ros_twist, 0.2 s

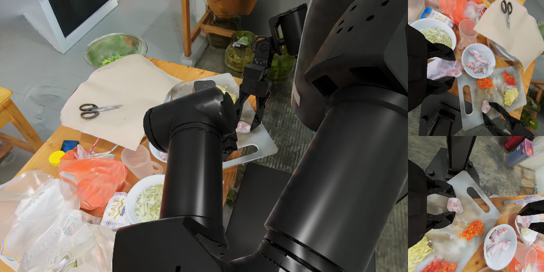R 193 -76 20, 5 47 -88, 100 -10 0, 41. L 271 148 95, 29 -26 -92, -85 -51 -12, 45. Camera 115 524 715, 21 -58 -78, -94 -34 0

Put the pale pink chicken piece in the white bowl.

right_twist: {linear: {x: -0.001, y: 0.001, z: 0.015}, angular: {x: 0.00, y: 0.00, z: 0.00}}
right_gripper: {position: 0.033}
left_twist: {linear: {x: 0.000, y: 0.000, z: 0.000}, angular: {x: 0.00, y: 0.00, z: 0.00}}
left_gripper: {position: 0.036}
